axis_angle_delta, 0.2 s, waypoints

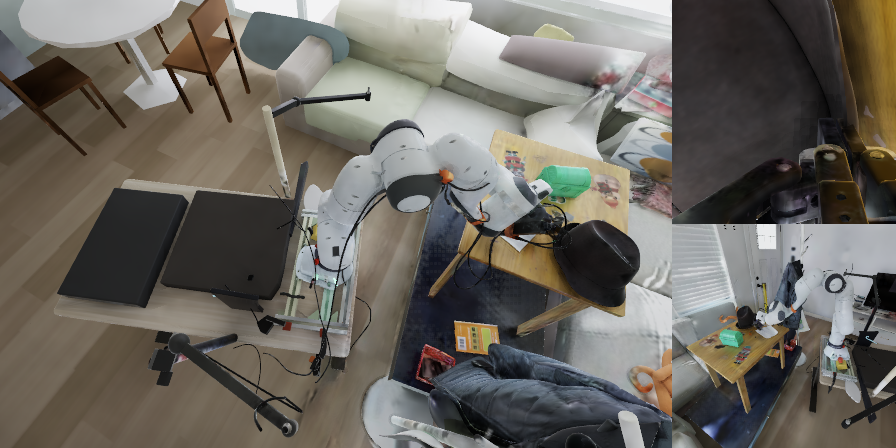R 709 119 571, 82 -25 -51, -44 30 -85, 4. Camera 68 -441 1499, -7 47 -88, 99 15 0

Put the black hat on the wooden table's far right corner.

position: -0.3 0.0 0.0; rotation: 0.19 0.76 0.62 0.2; gripper: 0.0
